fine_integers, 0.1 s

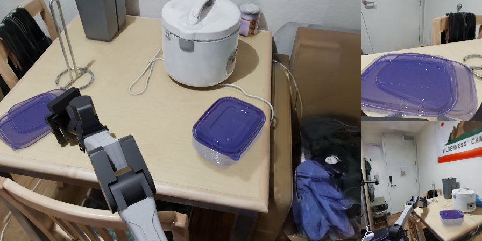R 494 512 10, 40 89 -24, 91 -41 1, 56. Camera -116 8 753, 68 14 -72, 20 -98 0
49440,51186,961,-17205,-11232,-13609,5643

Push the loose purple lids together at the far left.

48823,52823,-211,-17094,-11298,-13427,5689
